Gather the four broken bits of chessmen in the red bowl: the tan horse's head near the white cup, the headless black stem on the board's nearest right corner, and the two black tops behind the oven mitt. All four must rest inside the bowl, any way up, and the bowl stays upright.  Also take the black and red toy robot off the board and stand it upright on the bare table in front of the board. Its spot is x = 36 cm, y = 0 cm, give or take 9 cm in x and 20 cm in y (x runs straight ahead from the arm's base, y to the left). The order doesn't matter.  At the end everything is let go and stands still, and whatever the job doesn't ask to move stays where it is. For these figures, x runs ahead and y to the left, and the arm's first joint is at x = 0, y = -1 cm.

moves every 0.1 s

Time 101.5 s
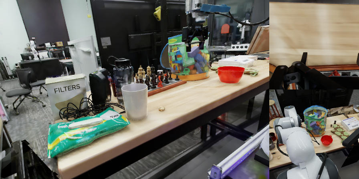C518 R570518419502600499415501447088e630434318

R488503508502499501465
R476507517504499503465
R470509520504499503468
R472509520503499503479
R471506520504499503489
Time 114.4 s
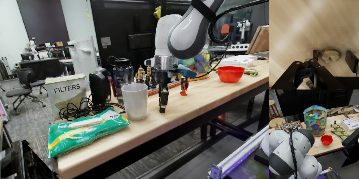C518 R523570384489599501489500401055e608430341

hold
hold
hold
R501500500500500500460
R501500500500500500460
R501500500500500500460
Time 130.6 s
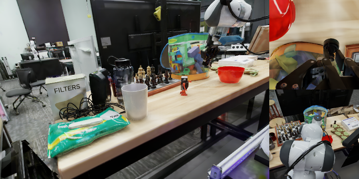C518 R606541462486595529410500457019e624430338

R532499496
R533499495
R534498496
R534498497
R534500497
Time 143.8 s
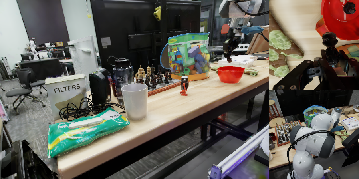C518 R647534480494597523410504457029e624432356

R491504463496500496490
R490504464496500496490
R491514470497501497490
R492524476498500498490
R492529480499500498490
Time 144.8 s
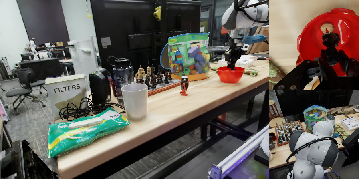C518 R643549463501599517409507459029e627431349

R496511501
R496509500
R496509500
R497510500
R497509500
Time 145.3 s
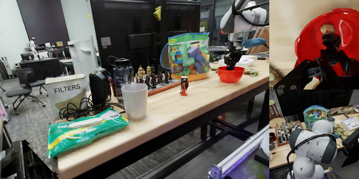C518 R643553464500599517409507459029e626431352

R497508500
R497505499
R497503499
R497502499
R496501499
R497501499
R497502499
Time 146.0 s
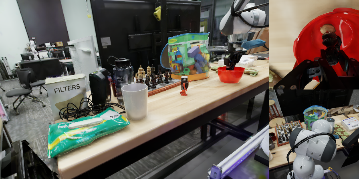C518 R643554464500599517409507458029e625431353

R498501499
hold
hold
hold
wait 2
R500500500500499500519
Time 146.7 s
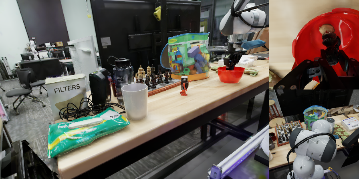C518 R642554464500599517410507458029e626431352

R500499500500499500519
R501484501500500500519
R501469503500500500511
R505469515502497501500
R508483527504493503500
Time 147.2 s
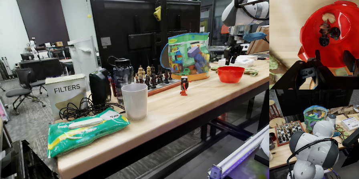C518 R643544467497598520411507455047e627431349

R508496532504492503500
R507500534505491503500
R507502534506490504500
R509505534507491504500
R507506536507491503500
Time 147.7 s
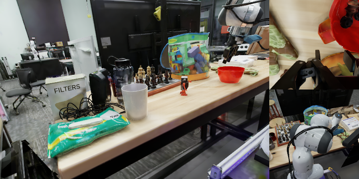C518 R647544484487595528419507441047e620434365

R505505537507490504500
R508506534506490504500
R508505534506490504500
R506505536507490504500
R507505534506490504500
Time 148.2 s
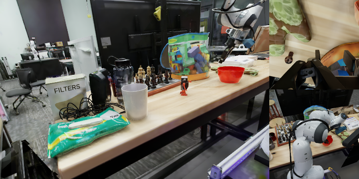C518 R650547501475590536431510429047e615441382

R508507535506490504500
R506506536506490505500
R507506535506491505500
R508507534506490504500
R507505534507490504500
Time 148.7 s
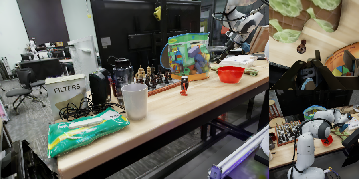C518 R654549518462583540443514419047e619452397

R506506532506491504500
R505505520503495503500
R503503517503496502500
R502502516503495502500
R504505517503495502500
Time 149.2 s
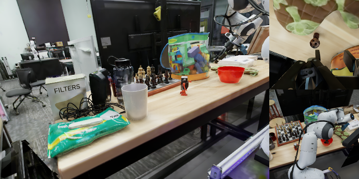C518 R655550528454579542452517414047e624461405

R505506513502496502500
R502503511502497501500
R501502509501498501500
R503504508501498501500
R503504508501498502500
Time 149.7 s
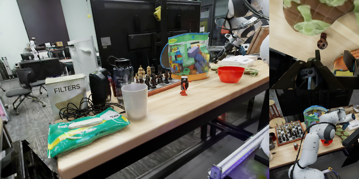C518 R656551533451577542455519413047e628466408

R503503508502498502500
R502503507
R501503503
R500502501
R501502500
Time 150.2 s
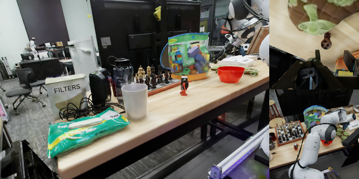C518 R657551535449575542456520412047e629469410

R501502500
R501502500
hold
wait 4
R493510506
R487518511
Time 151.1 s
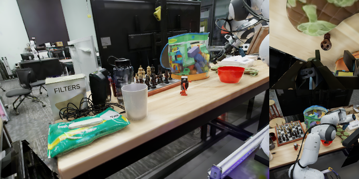C518 R655554536449575542456519412047e629470410

R486521514
R494510508
R496504505
R495506505
R492510507
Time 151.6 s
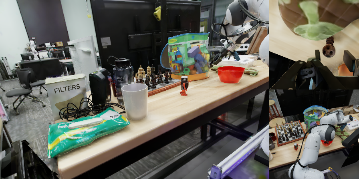C518 R651559540449575542456519412047e629474413

R495509507
R497505505
R497504504
R496505504
R496506504
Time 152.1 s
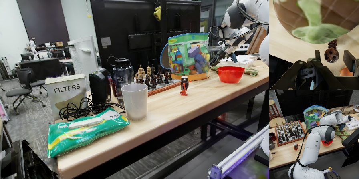C518 R649563542449575542456519412047e628477414

R497505504
R499502503
hold
hold
hold
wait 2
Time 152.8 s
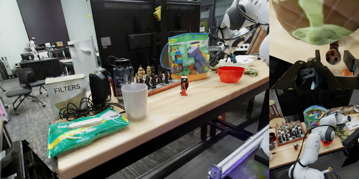C518 R649564543449575542456519412047e628478415

R500500499500499500460
R500499499500499500460
R500499499500499500460
R500499500500500500466
R499500500500500500474
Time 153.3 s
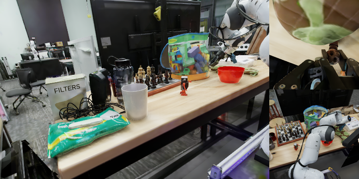C518 R649564543449575542457520412026e628478415

R500500500500500500474
R500484498500500500474
R501468496
R500455484499500499490
R500457474498500498490
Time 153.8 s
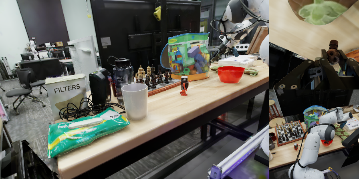C518 R649552541449575542457520412026e628472412

R498473467495500497490
R497485465493500495490
R497494467493500494490
R497495466494500494490
R498496464494500495490
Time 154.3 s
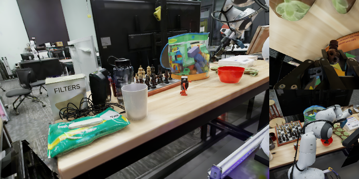C518 R648543522456584533459514410026e621455400

R499499464494500495490
R498499465494500494490
R497499464494500494490
R497498464494500495490
R498498464494500495490
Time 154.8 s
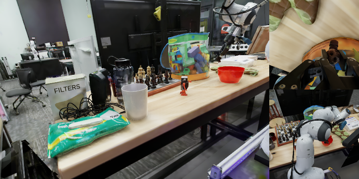C518 R647542506463590524460508409026e618445389

R498498464494500494490
R497499465494500494490
R497498465494500494490
R499498465494500494490
R498497465494500494490
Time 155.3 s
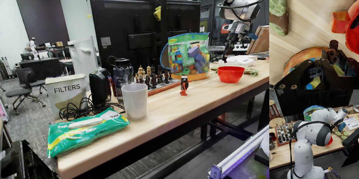C518 R645541486472595512461500408026e619437374

R498499465494500494490
R498500465494500494490
R497501466495500494490
R496508468496500495490
R496515471496500496490
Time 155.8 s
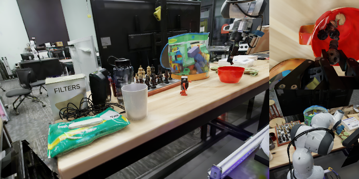C518 R644543468481598502461494408026e622433361

R496519475496500496490
R497511487498500497490
R497510495
R498513498
R497517498
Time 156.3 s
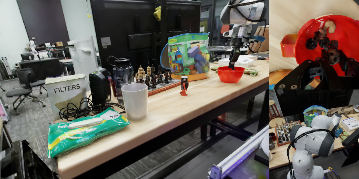C518 R642549462483599499460492409026e623432359

R497513500
R498509500
R499508500
R499508500
R498508500
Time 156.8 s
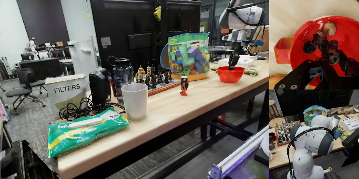C518 R641555461483599499460492409026e622432361

R498507500
R499506501
R500504502
R500501502
hold
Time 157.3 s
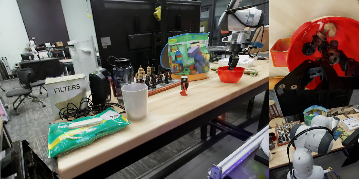C518 R641557460483599499460493409026e621433362

hold
hold
R500499501501500500518
R500499501501500500518
R502486500500500500518
R504473500500500500511
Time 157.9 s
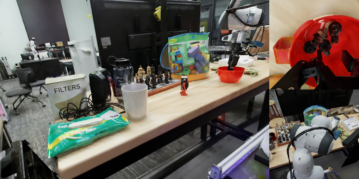C518 R641554461483599500460494408043e622432360

R507458499
R509454498
R506473498
R502493499
R500506500
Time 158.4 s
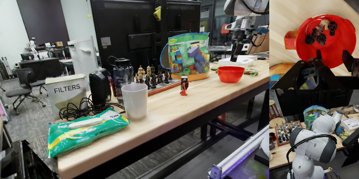C518 R643540461483599500461493408044e625431353

R501502501
hold
hold
hold
hold
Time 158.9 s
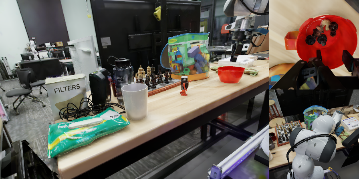C518 R644540461483599500460493408044e625431353

hold
hold
hold
hold
hold
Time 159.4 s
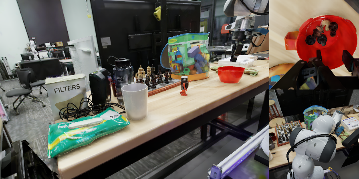C518 R644540461484599500460493408044e625431353

hold
hold
hold
hold
hold
